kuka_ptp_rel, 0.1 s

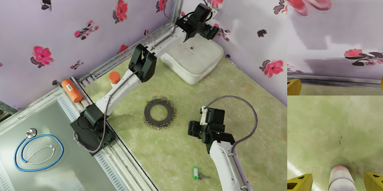R joints 41 118 79 -27 0 0, 350 7 35, 30 27 -92, 67 -75 -1, 59. L joints 3 163 160 -26 -1 0, 728 359 129, 86 7 -50, 9 -100 0, 89. Camera 30 2 837, 25 32 -91, 78 -62 0

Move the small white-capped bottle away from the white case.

R: GRIP(54.2)
L: GRIP(88.1)
